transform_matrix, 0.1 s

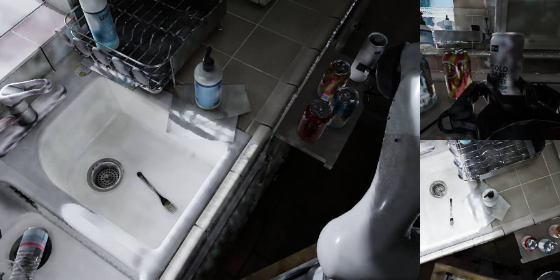R 504 -382 -31, 81 59 4, 59 -81 1, 56. Camera 17 319 754, 46 -19 -87, -39 -92 0
matrix: -0.032 0.588 0.808 0.504 -0.017 -0.809 0.588 -0.382 0.999 0.005 0.036 -0.031; gripper: 0.056

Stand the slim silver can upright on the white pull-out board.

matrix: -0.030 0.576 0.817 0.511 -0.029 -0.817 0.575 -0.388 0.999 -0.006 0.042 -0.038
